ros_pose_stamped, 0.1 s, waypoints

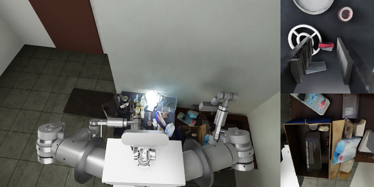R 414 -530 221, -2 -1 -100, -1 -100 1, 96. L 313 50 18, 0 0 -100, -99 12 0, 29. Camera -172 11 1486, 52 2 -86, 3 -100 0
right_pose: {position: {x: 0.4135, y: -0.5301, z: 0.2206}, orientation: {x: 1.000, y: -0.003, z: -0.008, w: 0.003}}
right_gripper: {position: 0.0960}
left_pose: {position: {x: 0.3132, y: 0.0504, z: 0.0176}, orientation: {x: 0.664, y: -0.748, z: 0.000, w: 0.001}}
left_gripper: {position: 0.0288}

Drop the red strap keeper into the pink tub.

left_pose: {position: {x: 0.3125, y: 0.0502, z: 0.0175}, orientation: {x: 0.663, y: -0.749, z: -0.001, w: 0.002}}
left_gripper: {position: 0.0118}
